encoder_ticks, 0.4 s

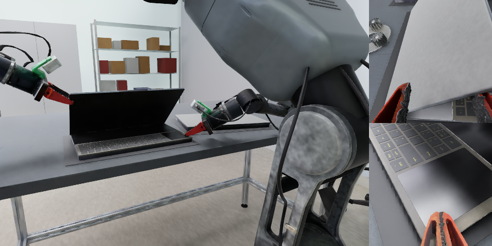R joints -32 150 -46 -113 -55 43, 177 46 27, 45 74 -49, 85 -52 0, 0. L joints -8 88 -76 114 -54 -53, 270 404 159, 15 -85 -50, -98 -5 -21, 47. Camera -509 451 254, 85 -48 -23, -49 -87 0
1687,3754,1526,765,1419,2541,0,1957,3048,1181,3340,1430,1440,47

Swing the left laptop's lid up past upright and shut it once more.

1686,3749,1515,778,1408,2542,0,1896,3071,1165,3365,1414,1368,32
